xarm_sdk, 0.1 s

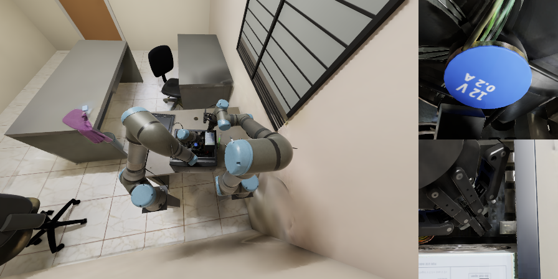R 458 -121 214, 3 26 -97, 99 -14 0, 18. L 443 -65 83, 26 -47 -84, 88 48 1, 5. Camera -110 5 1075, 48 -12 -87, -13 -99 6
right.set_servo_cartesian([457.8, -121.5, 213.6, -179.7, -15.2, 81.6])
right.set_gripper_position(174)
left.set_servo_cartesian([443.3, -64.7, 82.9, 179.4, 32.4, 118.4])
left.set_gripper_position(49)

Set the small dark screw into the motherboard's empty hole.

right.set_servo_cartesian([458.0, -121.6, 213.6, -179.7, -15.1, 81.5])
left.set_servo_cartesian([445.3, -65.7, 81.1, 179.5, 32.4, 118.5])
left.set_gripper_position(0)
